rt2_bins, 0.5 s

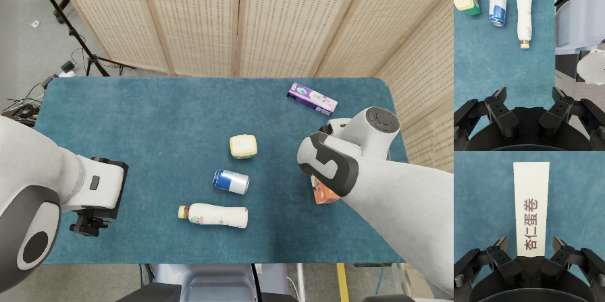R 523 -307 73, -1 -1 -100, 16 -99 1, 85. L 330 252 301, -1 0 -100, -100 1 1, 85. Camera 263 -1 839, 36 2 -93, 8 -100 1

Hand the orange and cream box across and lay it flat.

0 128 128 128 128 128 128 134 128 128 128 128 128 128 0
